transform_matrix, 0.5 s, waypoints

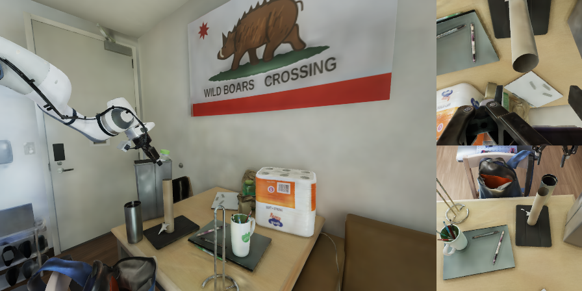R 678 185 387, 47 -9 -88, 20 98 0, 75. Camera 230 -623 568, 74 66 -11, 66 -75 -2
matrix: -0.859 0.199 0.471 0.678 0.175 0.980 -0.094 0.185 -0.481 0.002 -0.877 0.387; gripper: 0.075

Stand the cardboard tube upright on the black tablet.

matrix: -0.862 0.192 0.470 0.681 0.173 0.981 -0.085 0.185 -0.477 0.008 -0.879 0.388
